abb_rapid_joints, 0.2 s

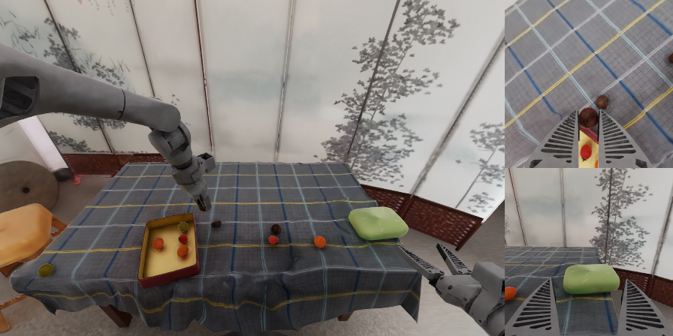R joints -94 -7 39 -113 23 -3 32, 405 -497 133, 97 0 -26, 0 -100 0, 119. L joints -58 35 132 -84 -109 48 4, 598 186 118, 24 -9 -97, -62 -78 -8, 34. Base. Camera 48 23 675, 82 -2 -57, -2 -100 2
T_ROB_R: MoveAbsJ [-94.2,-7.5,39.4,-112.6,23.5,-2.6,31.9], vmax, fine, tool0;
T_ROB_R: g_MoveTo 118.9;
T_ROB_L: MoveAbsJ [-58.0,34.5,131.7,-84.2,-109.2,47.9,4.0], vmax, fine, tool0;
T_ROB_L: g_MoveTo 34.5;
Set_base [0.0,0.0,0.0];

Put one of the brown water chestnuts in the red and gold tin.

T_ROB_L: MoveAbsJ [-58.7,36.9,135.7,-84.9,-104.3,47.9,0.6], vmax, fine, tool0;
T_ROB_L: g_MoveTo 30.7;
Set_base [0.0,0.0,-0.2];
